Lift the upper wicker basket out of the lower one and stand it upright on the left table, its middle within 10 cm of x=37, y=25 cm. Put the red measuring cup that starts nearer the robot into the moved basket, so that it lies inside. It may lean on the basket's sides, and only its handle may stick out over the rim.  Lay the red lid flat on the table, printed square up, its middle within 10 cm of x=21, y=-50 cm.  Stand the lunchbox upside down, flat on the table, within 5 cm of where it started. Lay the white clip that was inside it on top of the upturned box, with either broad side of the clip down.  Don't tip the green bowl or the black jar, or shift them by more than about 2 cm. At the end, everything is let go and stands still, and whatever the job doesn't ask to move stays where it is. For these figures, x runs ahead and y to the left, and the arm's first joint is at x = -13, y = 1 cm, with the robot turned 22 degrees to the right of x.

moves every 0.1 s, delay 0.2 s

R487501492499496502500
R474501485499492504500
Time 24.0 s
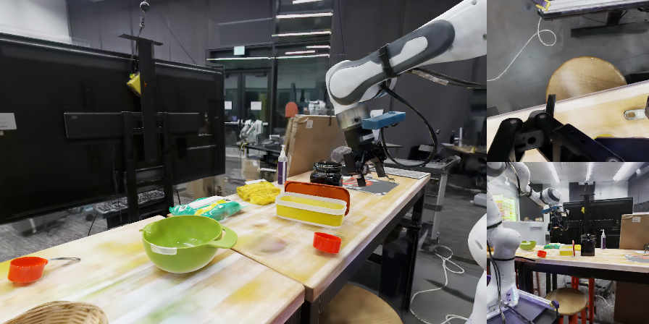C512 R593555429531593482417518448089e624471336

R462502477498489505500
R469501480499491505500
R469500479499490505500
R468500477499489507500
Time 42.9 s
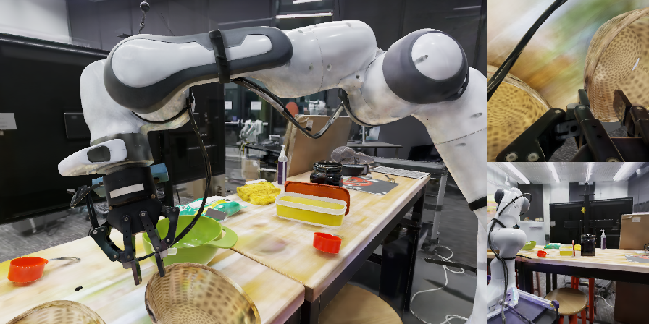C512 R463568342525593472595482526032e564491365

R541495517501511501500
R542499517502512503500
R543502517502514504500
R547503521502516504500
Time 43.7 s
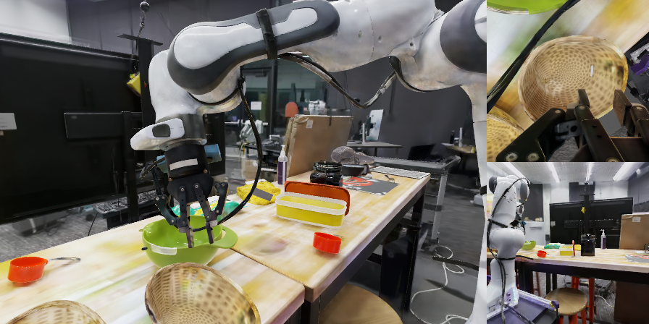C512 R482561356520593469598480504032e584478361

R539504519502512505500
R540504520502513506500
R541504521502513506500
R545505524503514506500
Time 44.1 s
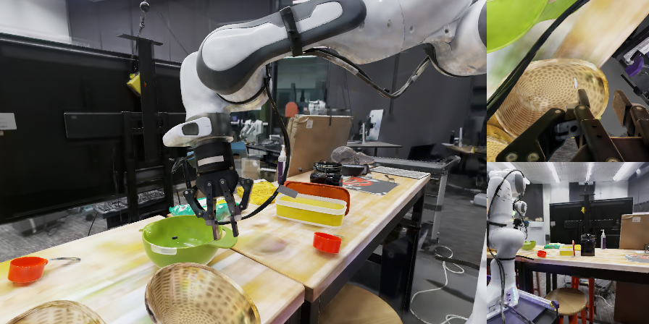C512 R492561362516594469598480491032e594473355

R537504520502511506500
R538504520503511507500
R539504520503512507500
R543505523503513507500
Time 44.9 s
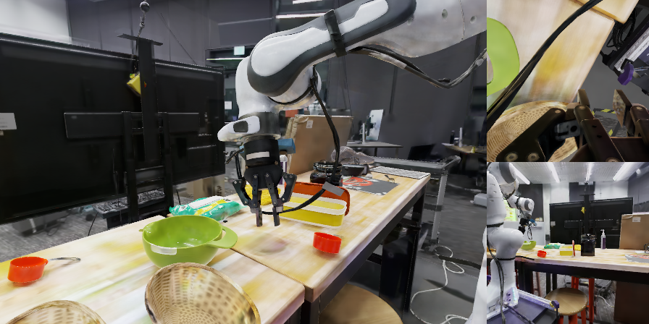C512 R513561375508595469593482467032e611470342

R534505519503511507500
R535505519503512507500
R536506520503512507500
R540507523503514507500
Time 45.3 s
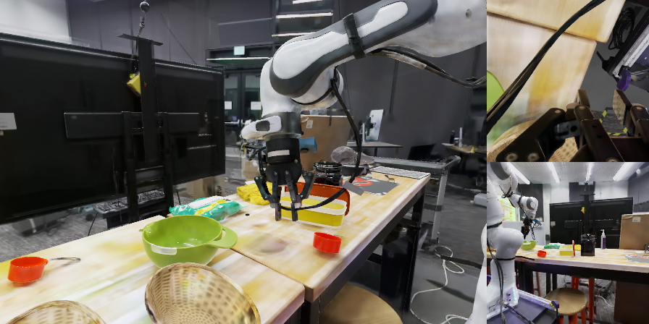C512 R524561382503595470588483455032e618471335

R533507518503512507500
R533510519504512506500
R534513519504513506500
R539516523504514506500
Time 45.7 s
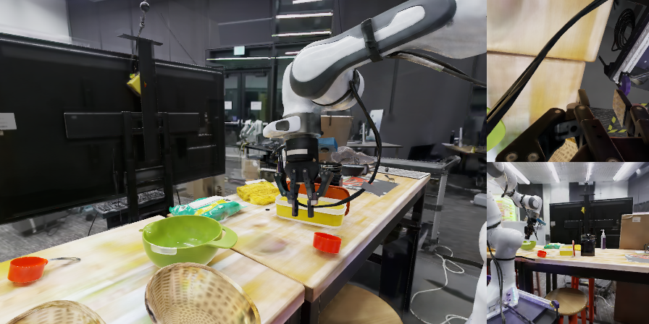C512 R533561388499596471583485446032e622472331

R531514518504512506500
R532518519505512505500
R533521519505512505500
R536525521505513504500
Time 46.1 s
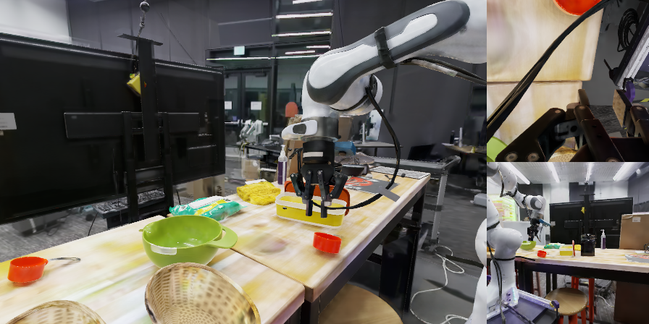C512 R543564394493596473575487435032e626473326

R531522518505511504500
R529521517505510503500
R525519515506509503500
R523518514506508503500
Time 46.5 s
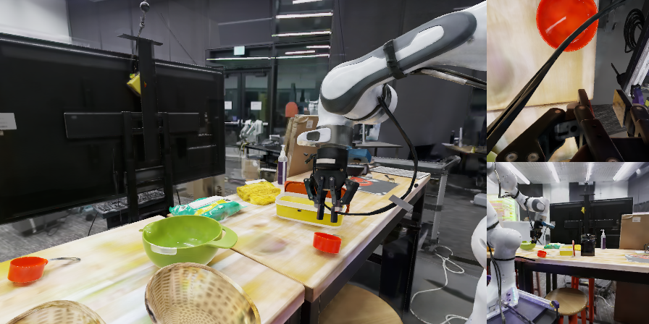C512 R551569399488596474567489427032e627474323

R521517512505508503500
R519515511505507502500
R517513510505506502500
R515511509505505502500
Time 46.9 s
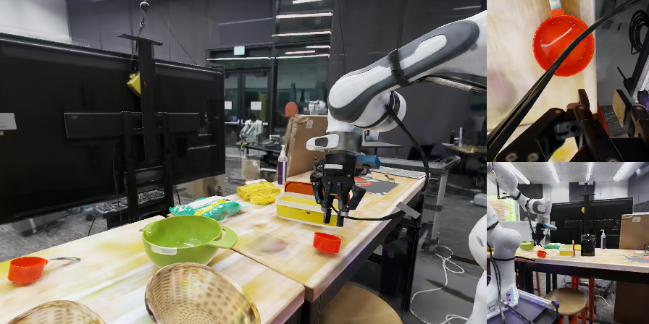C512 R555573402486596476563490423032e628475322

R514510508505505502500
R514510508504505502500
R514511508504505502500
R513510507504504502500
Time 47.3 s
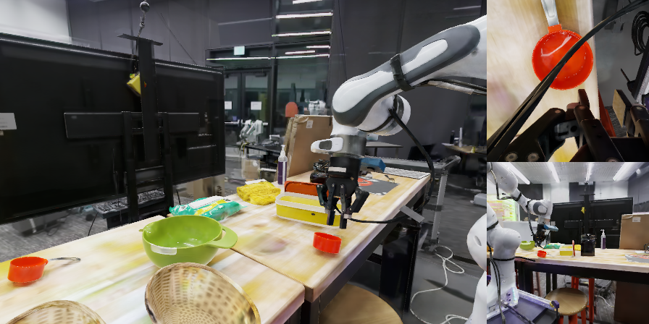C512 R558575403485596478560491421032e628475321

R511508506504503502500
R509506505505502502500
R507505504505502501500
R507505504505501501500
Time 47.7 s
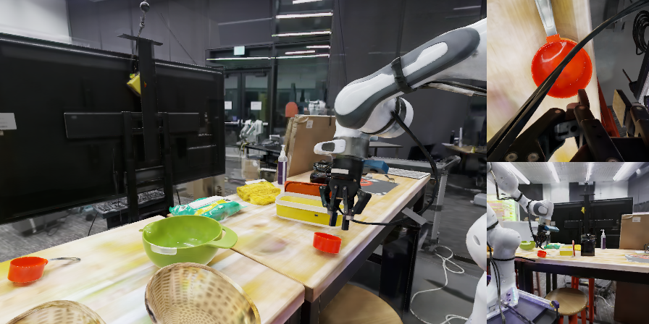C512 R559576404484596478558491419032e628475321

R507506503504501501500
R506505502503501501500
R505503501
R503501501
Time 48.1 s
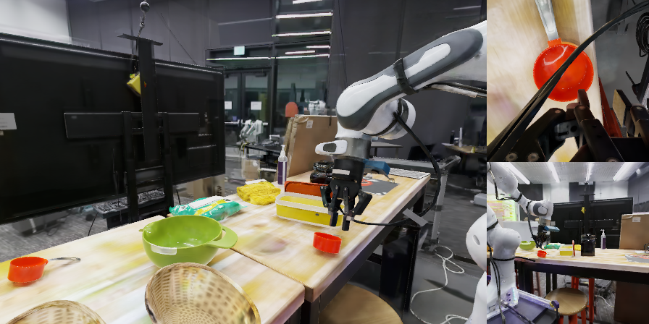C512 R560577405484597480557493418032e628476320

hold
hold
hold
hold
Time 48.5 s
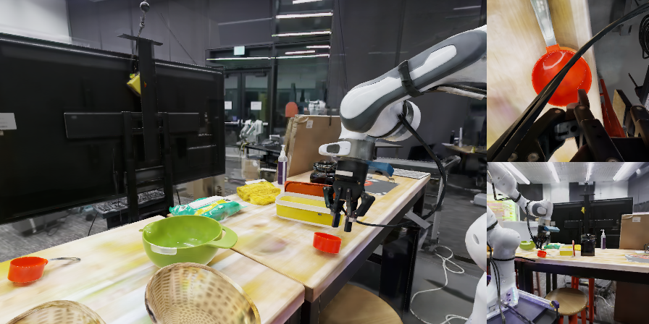C512 R561577405483597482557495418032e629476318

hold
hold
hold
hold
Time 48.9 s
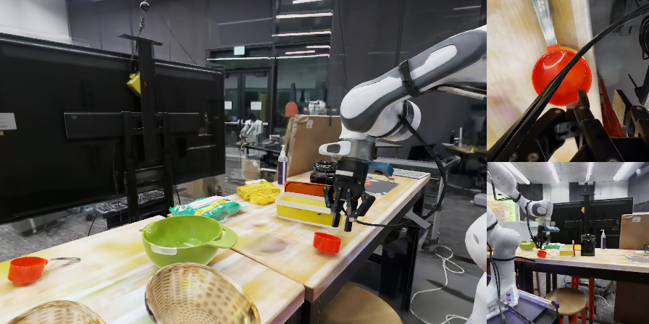C512 R561577405483597482557495418032e629476318

hold
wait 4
R498499501
R498499501
R498499501
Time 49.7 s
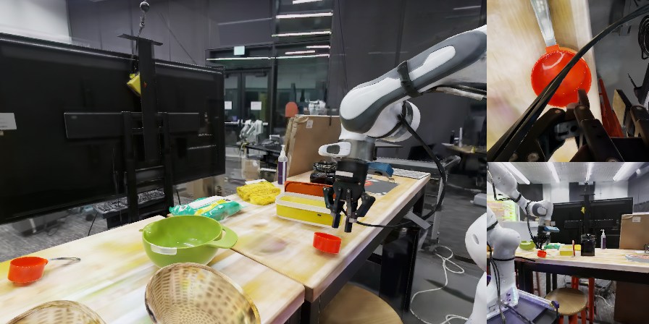C512 R561577405483597482557494418032e629476318

hold
hold
hold
hold
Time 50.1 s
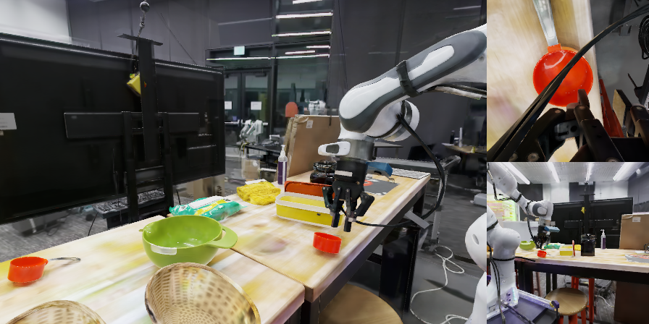C512 R561577406483597482557495418032e628476319

hold
R502502502
R504503506
R503511505
R502519504
R501517501
R500520498
R499519496
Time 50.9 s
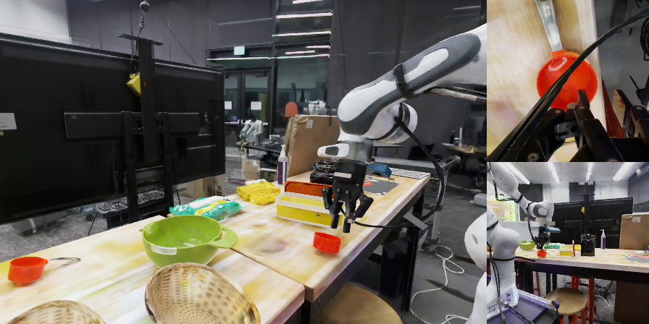C512 R561579407483597482557495418032e627475320

R498518494
R497516493
R496515493
R496512493
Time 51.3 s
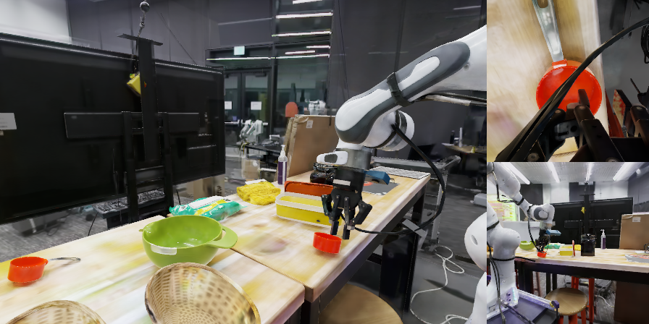C512 R562584408484597481557494418032e626474323

R496511493
R496511493
R496510493
R497508493
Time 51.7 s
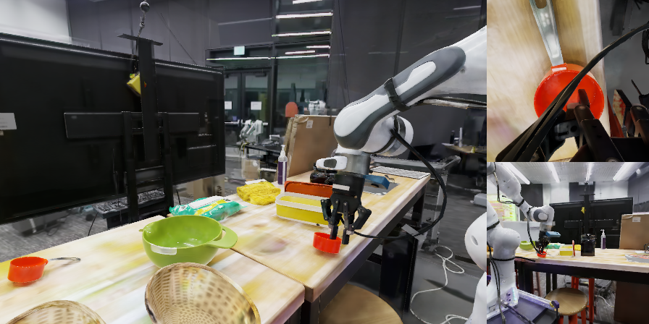C512 R561587407484597481557494418032e625474324

R497507493
R497505494
R497505494
R497504494
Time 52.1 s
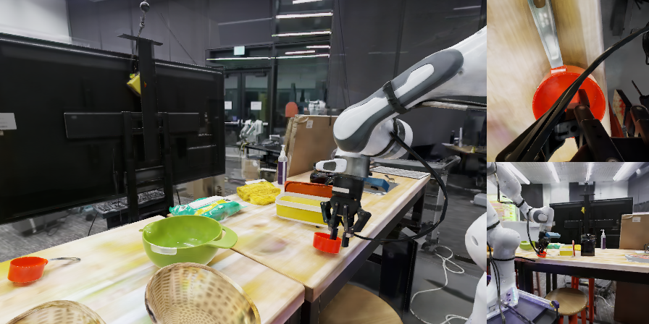C512 R561588407484597481557494418032e625473325

R497504494501500502468
R497504494501500502468
R497503494500500502472
R498502494500500501481
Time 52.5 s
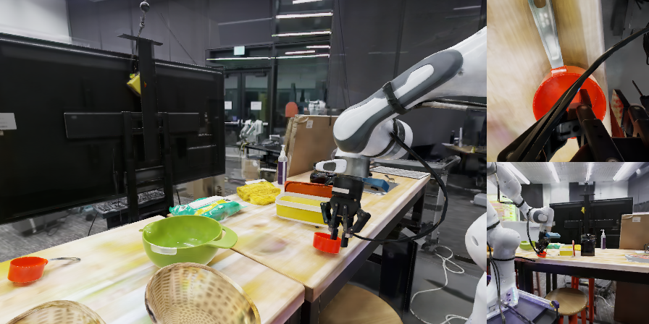C512 R561589407484597482557494418024e625473325

R500500496500500501490
R502501497
R502501498
R502501498
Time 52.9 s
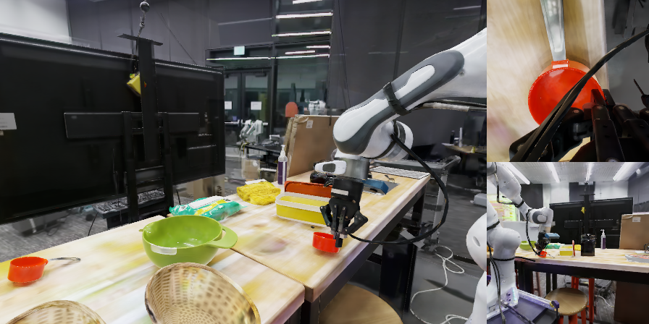C512 R560589406483597482557495418004e625474325

R502501498
R502501498
hold
hold
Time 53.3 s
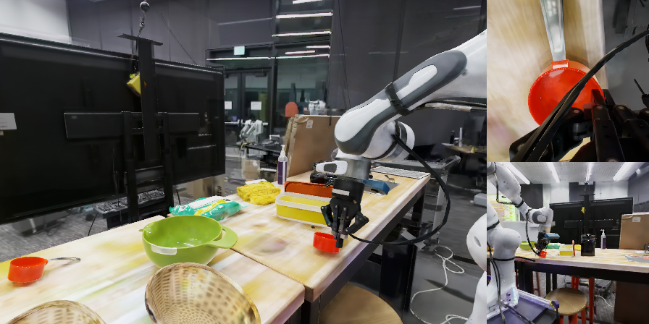C512 R560589406482597482557495418004e626474324

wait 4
R500482500
R500463500
R499445499
R498431502
R489434495504501497496
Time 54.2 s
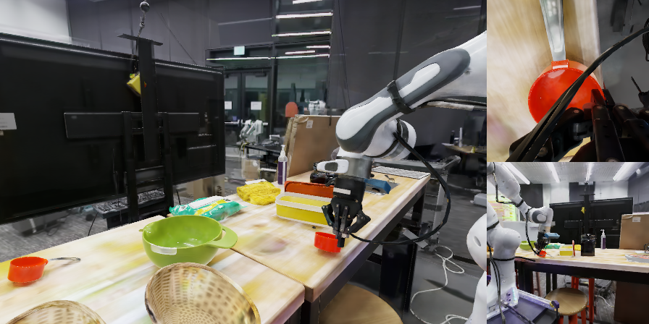C512 R560587404482596480558494419004e627474322

R481444487505502495496
R473462478506502494496
R468475473506503493496
R465484470506503493496
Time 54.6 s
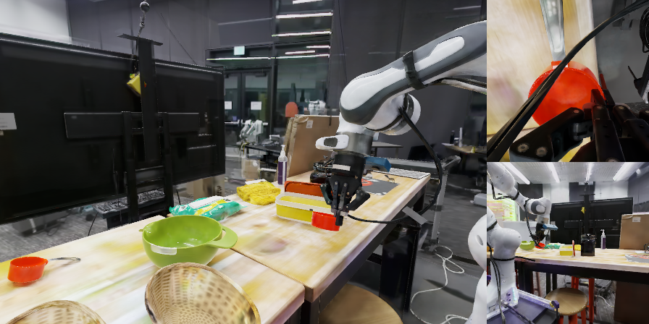C512 R556572402482597482558496419004e631477316

R474487479504503495496
R472487480504504495496
R469487480504504496496
R462487475505504496496
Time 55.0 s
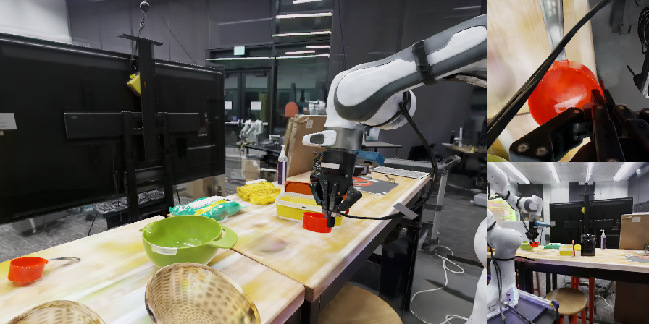C512 R548570393488598487558496419004e633479313

R468487481504504497496
R466487481505504497496
R463488480505504497496
R457488476505504497496
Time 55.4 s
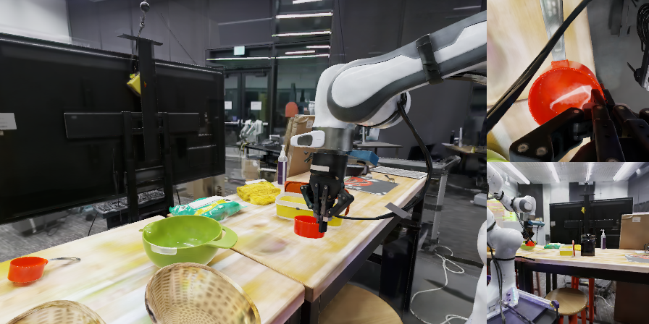C512 R541569384492599491557497418004e633480312

R463489482504503498496
R461490481504503498496
R458491479504503497496
R453491474505504497496
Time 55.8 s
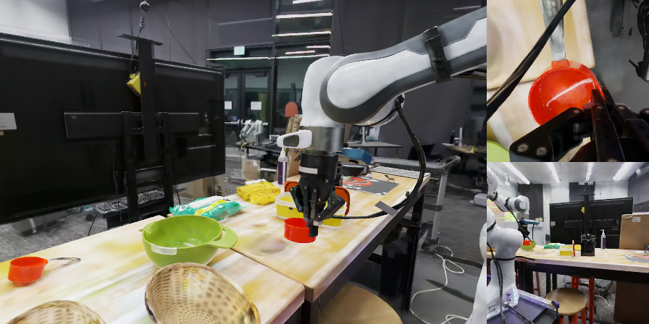C512 R534568378495600495556498417004e633480312

R460491480504503498496
R459491479504503498496
R457490478504503497496
R453490474505503496496
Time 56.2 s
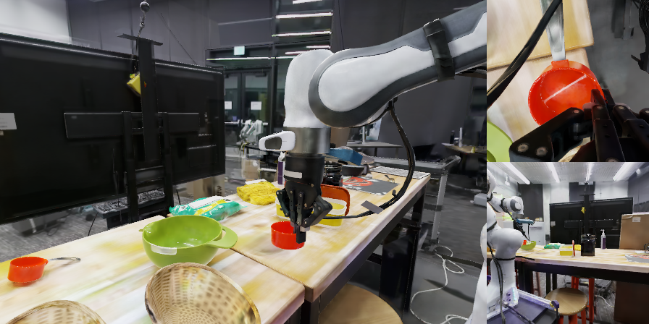C512 R525568370498600499555500416004e629478313

R460491481504503497496
R460491481504503497496
R458491481505503497496
R454491477506503496496
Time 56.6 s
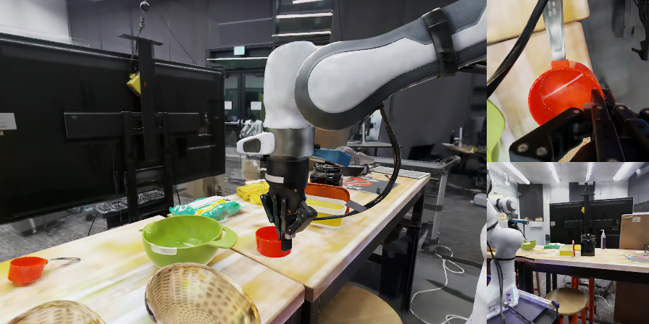C512 R517567362501600502554501416004e625477315

R461491483504502497496
R459490481504502497496
R458490480504503496496
R453489475505503496496
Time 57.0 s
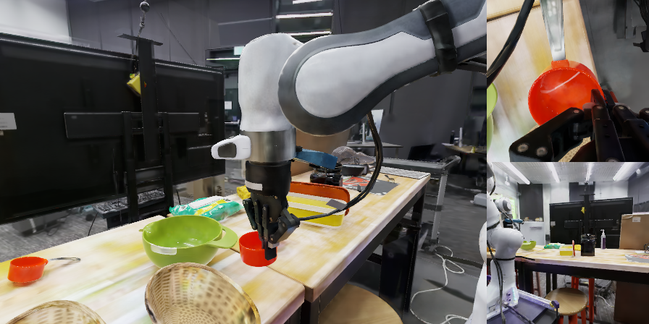C512 R509567355504600506553503416004e619475319

R462489480503503496496
R461489478502503496496
R460489478502504496496
R458489475503504496496
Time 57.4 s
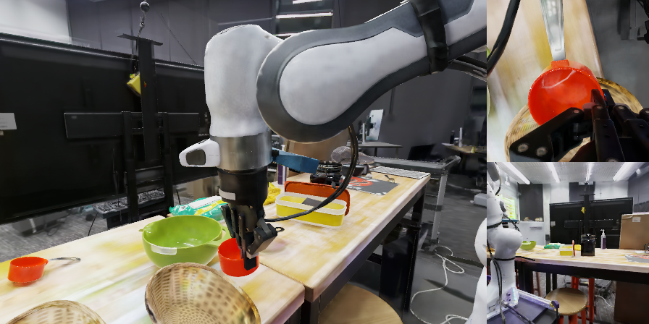C512 R500567348507599511553506416004e611473325

R459499475502504496496
R462508477500504497496
R470520485498504498496
R477526492496504499496
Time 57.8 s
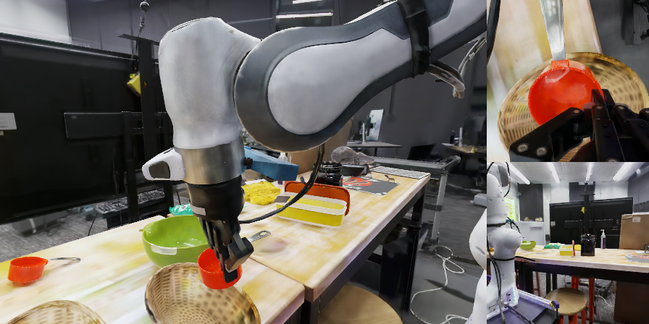C512 R493569341511598518553510416004e601472336

R482526496496504500496
R483521497497504502496
R484516497498503503496
R485512499500503504496
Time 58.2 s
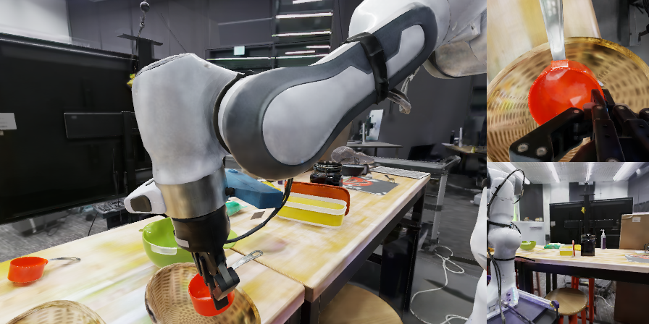C512 R490579339516597516553506415004e591474352

R486509501501503504496
R487506502501503504496
R487503502501503504496
R487502503501503504496
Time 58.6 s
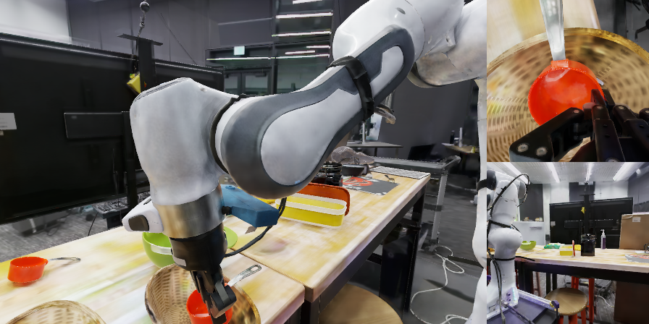C512 R489585338516598514552504415004e587476357

R486502503502503504496
R486503503502503504496
R486502503501503504496
R487500503501503504496
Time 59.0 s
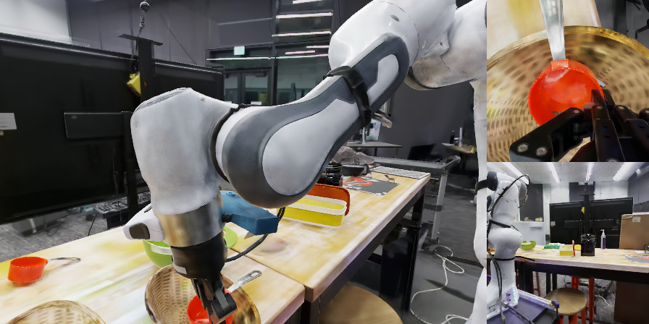C512 R489588338516598515552504415004e586476358

R487498503501503504496
R487498503501503504496
R487498503501503504496
R487498503501503504496
R487498503501503504496
R489497503501502503496
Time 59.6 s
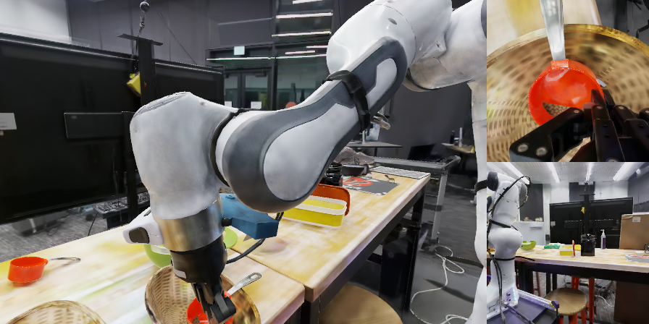C512 R489588338516598515552504415004e585477359

R492497502
R494497501
R496496500
R498496500
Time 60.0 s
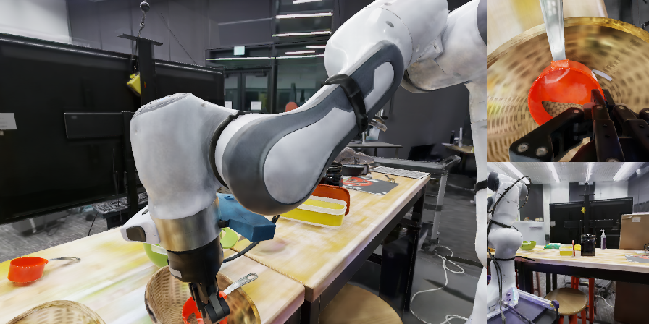C512 R487589338513598515550507414004e585477359

R499497500
R501497500
R502498500
R502499500
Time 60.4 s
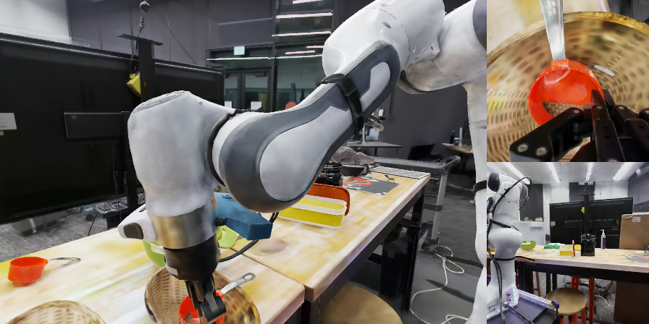C512 R485588338513598515550507414004e584477360

R503499501
R503499501
R503499501
R503499501
R502499501
R502499501
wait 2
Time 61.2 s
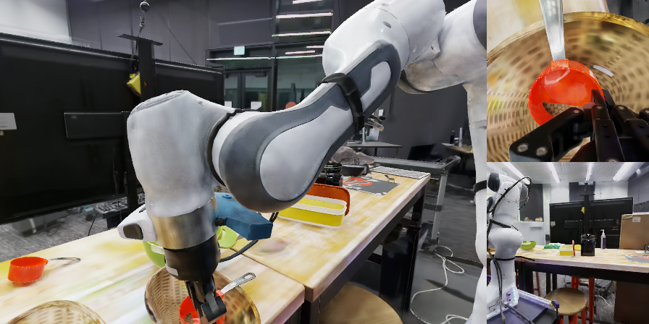C512 R486588338513598515550507414004e584477360

hold
R500499501500500500520
R500499500500500500520
R500499500500500500518
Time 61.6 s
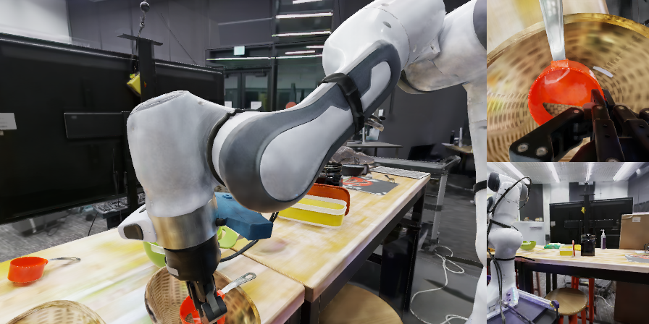C512 R486588338513598515550507414005e584477360

R500499500500500500509
hold
hold
hold
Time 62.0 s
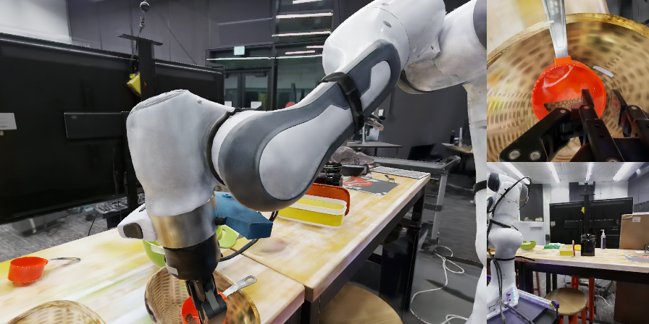C512 R486588338513598515550507414024e585477360

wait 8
R498481497
R495461494
R493446493
R493439494500501501500
R500450503499506501500
R507464512498512501500
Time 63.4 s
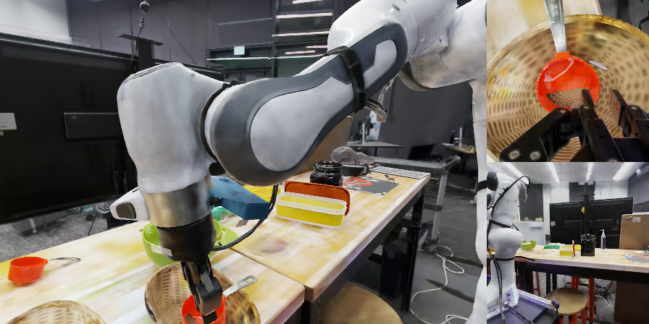C512 R484578337514598515549506413024e586476357

R515481523498518502500
R520492532498522502500
R524499537499525502500
R526502539500526503500
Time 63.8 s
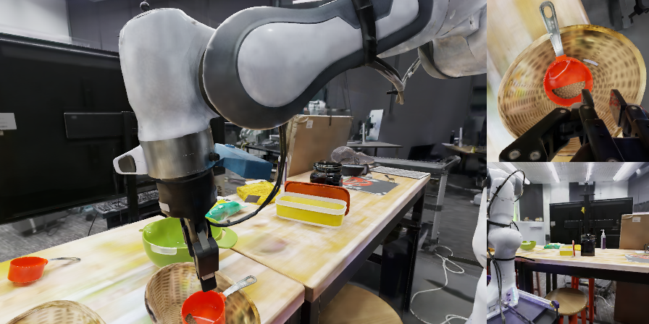C512 R486566338514598510536504407024e592474350

R526503539500527504500
R525503539501528504500
R524504539502528505500
R523505538502529505500
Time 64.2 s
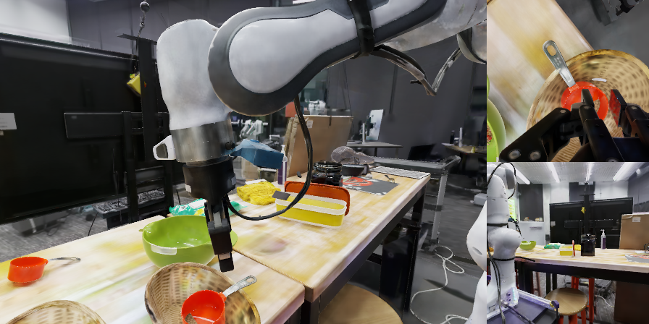C512 R493565347516599502512500401024e599472341

R523506538501529505500
R522507538501530505500
R522507538501530504500
R522508538501530504500
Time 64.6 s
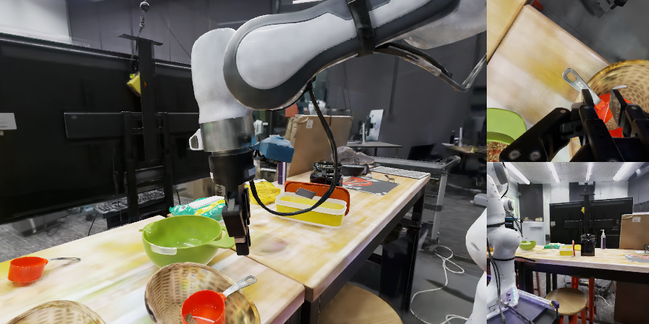C512 R501564358513599496481499402024e606472331

R522508537500530504500
R522508537500530504500
R523508537500530504500
R523508537500530503500
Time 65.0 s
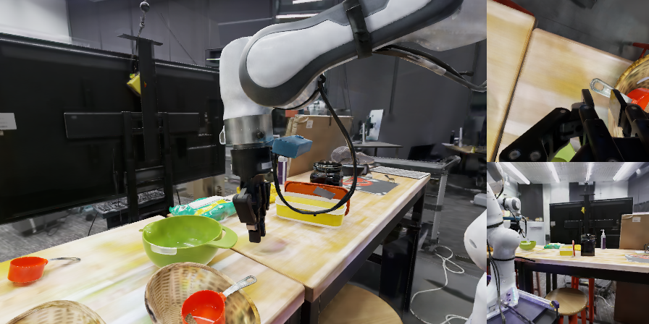C512 R507563367509599491454496411024e609473326

R523508537500531503500
R523509537500531503500
R523509537500531503505
R523509536500530502505
